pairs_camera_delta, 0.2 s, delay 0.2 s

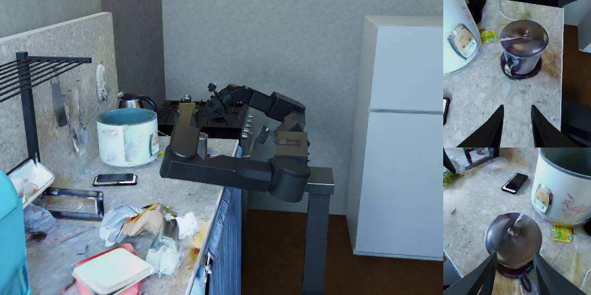R -64 -134 2181, -71 65 -26, -55 -29 78, 43. L -126 -61 1972, -3 41 91, 100 -3 5, 32. Base. Camera 822, 0 -94 -34

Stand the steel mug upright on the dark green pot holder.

done
